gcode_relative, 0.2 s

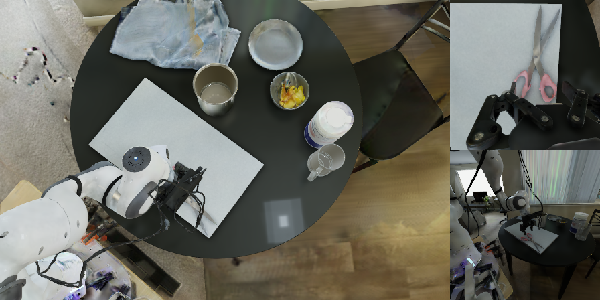R 446 -119 87, 1 -20 -98, -100 -4 0, 87. Camera 455 -314 1327, 15 12 -98, 63 -78 0

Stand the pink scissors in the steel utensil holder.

G91 G1 X-0.1 Y-0.3 Z-0.7 A-0.3 B0.1 C0.0 S87.6
